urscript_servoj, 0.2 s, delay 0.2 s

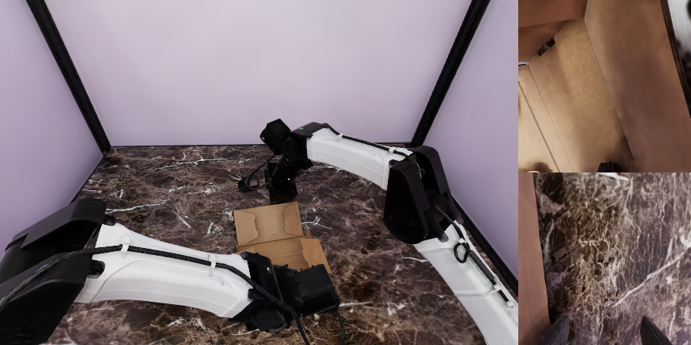R joints 42 149 137 -58 -5 -63, 451 -30 31, 22 28 -93, 95 16 27, 56. L joints -77 127 87 -33 -34 31, 194 -36 14, 59 -12 -80, -77 19 -61, 0. Camera -87 1 580, 76 0 -65, 0 -100 -1
servoj([0.7348, 2.6030, 2.3944, -1.0097, -0.0797, -1.0967]) # right
rq_move(99) # right
servoj([-1.3507, 2.2107, 1.5155, -0.5736, -0.5944, 0.5454]) # left
rq_move(255) # left

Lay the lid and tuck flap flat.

servoj([0.7305, 2.6928, 2.6512, -1.1921, -0.0895, -1.0886]) # right
rq_move(98) # right
servoj([-1.3449, 2.2256, 1.5196, -0.5727, -0.5869, 0.5454]) # left
